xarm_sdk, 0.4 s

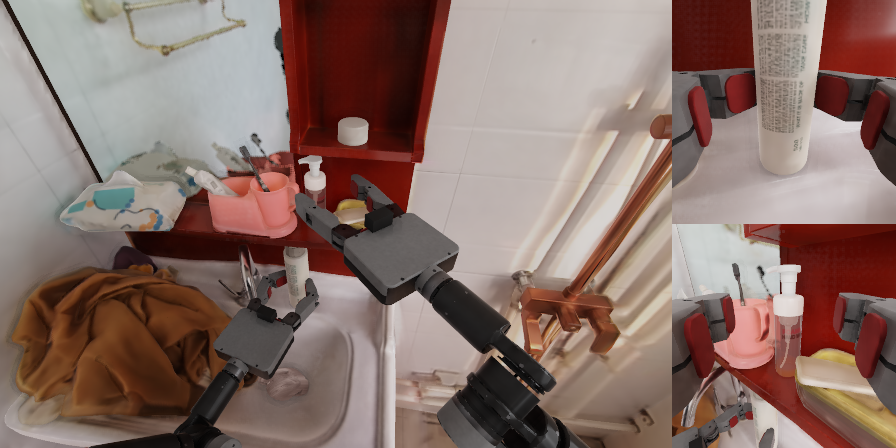R 602 6 125, 85 53 -1, 53 -85 -2, 106. L 656 89 -183, 91 -41 1, -41 -91 -2, 25. Base. Camera 75 -1 473, 78 -1 -63, -1 -100 0
right.set_servo_cartesian([601.6, 6.2, 125.5, -107.2, -88.5, -40.6])
right.set_gripper_position(850)
left.set_servo_cartesian([655.6, 89.4, -182.6, -76.8, -88.6, -127.2])
left.set_gripper_position(204)
base.move(0.0, 0.0, 0.0)

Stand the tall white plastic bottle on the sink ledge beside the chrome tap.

right.set_servo_cartesian([601.8, 6.0, 124.5, -108.5, -88.5, -39.2])
right.set_gripper_position(847)
left.set_servo_cartesian([668.0, 86.9, -188.6, -93.4, -87.6, -110.5])
left.set_gripper_position(801)
base.move(0.1, 0.0, 0.0)
